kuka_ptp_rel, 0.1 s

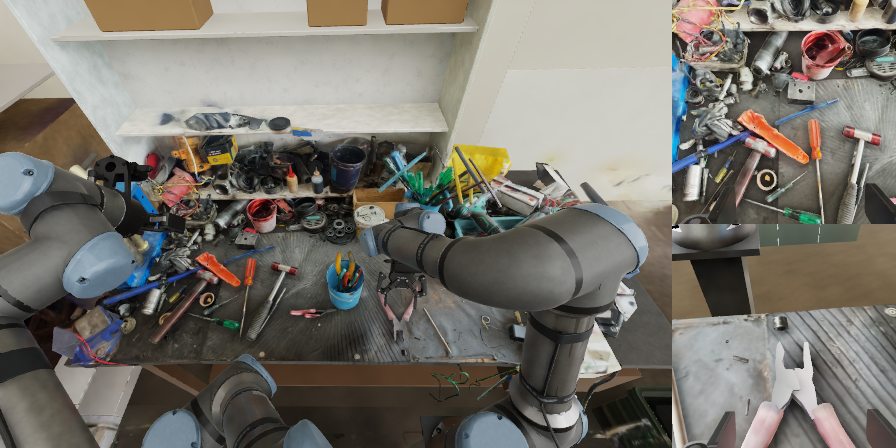R joints -67 -115 -107 -91 110 -160, 361 -203 45, -72 7 -69, 9 100 0, 87. L joints -43 -53 -111 -86 70 41, 370 370 421, 47 1 -88, 2 -100 0, 87. Camera -42 -29 923, 65 2 -76, 1 -100 -2

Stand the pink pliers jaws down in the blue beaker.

R: PTP_REL {A1 0.19, A2 -0.21, A3 -1.22, A4 1.97, A5 -0.02, A6 0.26}
R: GRIP(87.2)
L: GRIP(87.6)
